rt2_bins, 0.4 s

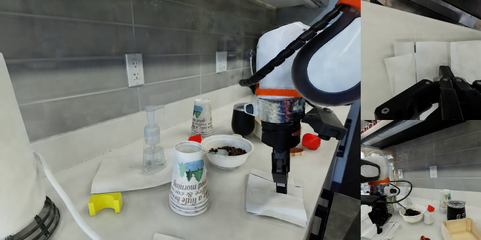R 251 112 16, -11 -4 -99, -41 91 1, 0. Camera 72 536 320, 75 -58 -31, -62 -79 -3

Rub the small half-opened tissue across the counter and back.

0 127 148 126 128 128 128 255
